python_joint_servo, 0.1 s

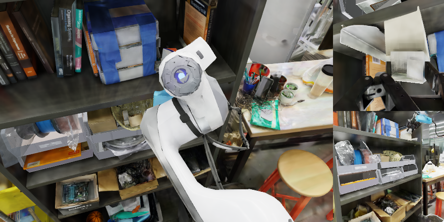R joints 24 -55 -25 -129 -45 129 34, 446 -163 866, 76 -26 -59, 37 93 7, 51. Camera -108 35 1329, 63 -18 -75, -28 -96 0
arm.servo_j([0.417, -0.957, -0.433, -2.254, -0.779, 2.245, 0.590])
arm.gripper.move(0.051)

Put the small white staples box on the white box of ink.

arm.servo_j([0.404, -0.971, -0.439, -2.290, -0.795, 2.288, 0.622])
arm.gripper.move(0.014)
